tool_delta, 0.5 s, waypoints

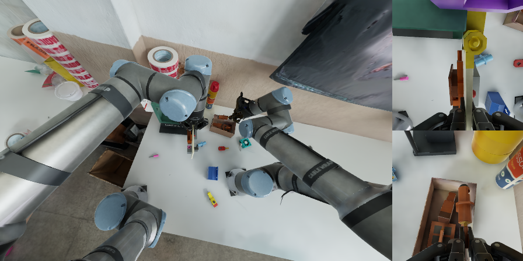R 273 640 361, -37 92 16, 18 -10 98, 7. L 23 525 212, 0 97 -25, 100 0 0, 8. Camera 762, 7 92 38, 100 -7 0

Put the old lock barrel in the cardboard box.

R488497528501500501493 L500500500500500500492
